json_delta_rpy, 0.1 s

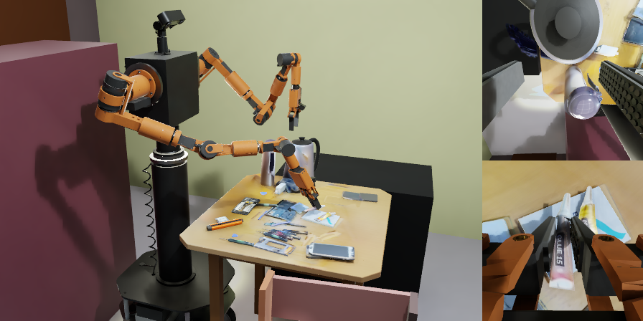R 639 76 51, 41 26 -87, 75 -65 16, 15. L 458 385 283, 0 -2 -100, 0 -100 2, 73. Camera 938 -1679 890, -32 88 -34, 94 34 0

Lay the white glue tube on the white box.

{"right": {"position": {"x": 0.0, "y": 0.5, "z": 0.7}, "grip": 0.15}}
